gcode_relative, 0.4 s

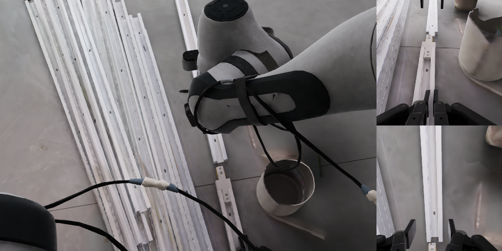R 442 -75 62, -10 -2 -99, 23 -97 0, 52. L 193 -144 22, 76 17 -63, 23 -97 2, 9. Camera 47 -35 883, 43 2 -90, 6 -100 0

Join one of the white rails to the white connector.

T1 G91 G1 X-20.8 Y-5.4 Z-21.7 A-0.3 B0.9 C0.0 S52.2
T2 G91 G1 X0.0 Y0.0 Z0.0 A0.0 B0.0 C0.0 S0.0
